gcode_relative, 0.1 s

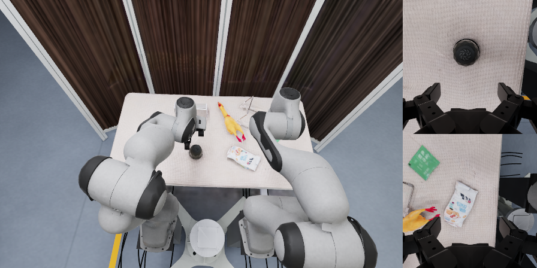R 326 -249 303, -3 -1 -100, -100 -2 3, 85. L 364 120 189, 1 0 -100, -100 -2 -1, 85. Camera -181 43 1241, 49 1 -87, 5 -100 2

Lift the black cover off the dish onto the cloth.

T2 G91 G1 X1.0 Y-7.2 Z-9.7
